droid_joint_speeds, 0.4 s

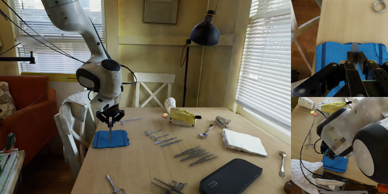R joints 14 21 10 -137 69 161 63, 470 231 57, 10 44 -89, 97 -24 -1, 12. Camera 252 -579 432, 43 86 -27, 90 -44 3

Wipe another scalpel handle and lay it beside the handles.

[-0.01, 0.02, 0.02, 0.02, 0.02, -0.01, -0.03, 1.00]
